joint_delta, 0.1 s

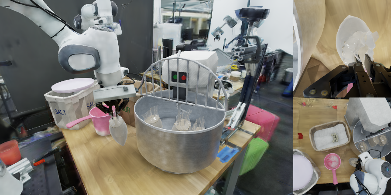R joints 13 -9 -15 -154 15 148 -86, 420 12 192, 6 17 -98, -94 34 0, 14. Camera 218 -506 508, 54 74 -40, 80 -60 -4

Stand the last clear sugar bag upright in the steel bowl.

R449391542486438433699486
